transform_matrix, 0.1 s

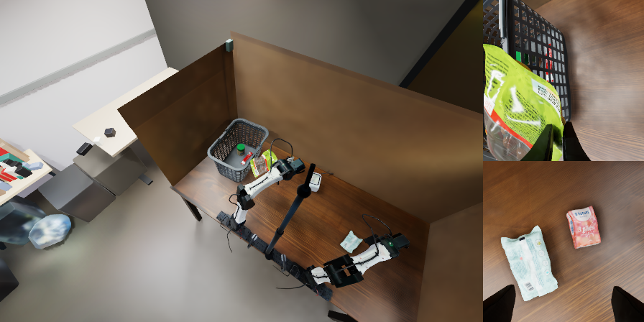R 305 -457 193, 34 -23 -91, -56 -83 0, 75. L 355 206 342, 50 51 -70, -6 -79 -62, 8. Camera -250 27 1274, 46 33 -82, 58 -82 0
right matrix: 0.753 -0.561 0.344 0.305 -0.511 -0.828 -0.232 -0.457 0.415 -0.001 -0.910 0.193; gripper: 0.075
left matrix: 0.862 -0.056 0.503 0.355 -0.349 -0.786 0.511 0.206 0.367 -0.616 -0.697 0.342; gripper: 0.008

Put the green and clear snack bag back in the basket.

right matrix: 0.752 -0.563 0.344 0.305 -0.513 -0.827 -0.232 -0.457 0.415 -0.002 -0.910 0.193
left matrix: 0.885 -0.098 0.455 0.371 -0.377 -0.724 0.578 0.283 0.273 -0.683 -0.678 0.370; gripper: 0.000
